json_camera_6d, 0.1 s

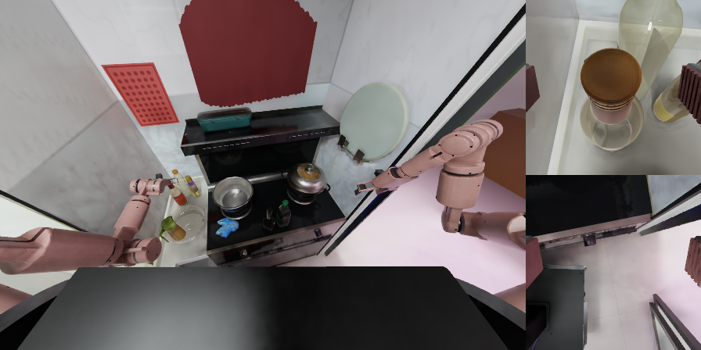R 438 76 626, 0 44 90, 100 -4 2, 81. L -581 49 908, -23 2 97, 94 -24 23, 80. Base. Camera 904, 0 -69 -72
{"right": {"position": [0.438, 0.076, 0.626], "rotation": [-0.040, -0.896, 0.442, 0.999, -0.037, 0.016], "gripper": 0.081}, "left": {"position": [-0.581, 0.049, 0.908], "rotation": [-0.242, -0.969, -0.042, 0.942, -0.245, 0.227], "gripper": 0.080}, "base": [0.000, 0.000, 0.000]}

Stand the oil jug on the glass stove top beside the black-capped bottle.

{"right": {"position": [0.438, 0.076, 0.626], "rotation": [-0.041, -0.896, 0.442, 0.999, -0.037, 0.017], "gripper": 0.081}, "left": {"position": [-0.584, 0.042, 0.897], "rotation": [-0.238, -0.970, -0.046, 0.942, -0.242, 0.234], "gripper": 0.081}, "base": [0.000, 0.000, 0.000]}
